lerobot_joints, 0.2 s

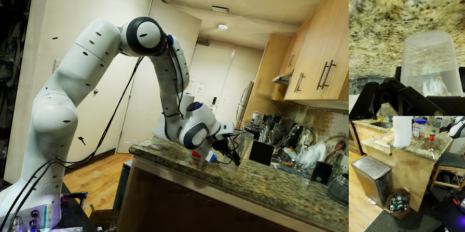R joints -12 20 -5 -128 -5 202 7, 702 -197 65, 79 -22 -58, 29 96 4, 82. Camera -211 -669 341, 71 69 -15, 70 -66 26
{"j1.pos": -12.3, "j2.pos": 20.5, "j3.pos": -4.7, "j4.pos": -127.5, "j5.pos": -5.0, "j6.pos": 201.9, "j7.pos": 6.8, "grip.pos": 94}

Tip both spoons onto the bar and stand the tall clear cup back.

{"j1.pos": -10.3, "j2.pos": 23.5, "j3.pos": -6.4, "j4.pos": -126.2, "j5.pos": -4.1, "j6.pos": 205.4, "j7.pos": 4.3, "grip.pos": 49}
